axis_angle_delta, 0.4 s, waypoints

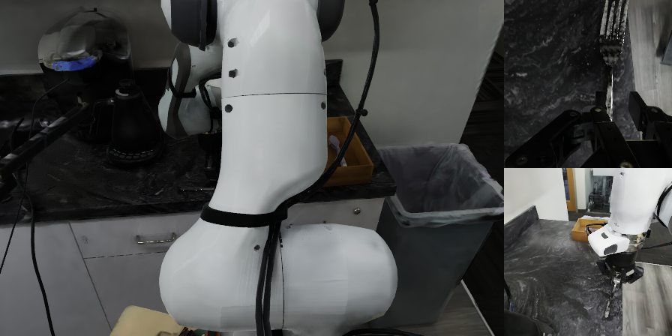R 519 269 252, 0 0 -100, -99 -16 0, 30. Camera -283 -45 976, 75 20 -63, 26 -97 0

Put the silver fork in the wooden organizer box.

position: 0.1 0.3 -3.3; rotation: 0.21 -0.20 -0.96 1.4; gripper: 3.0
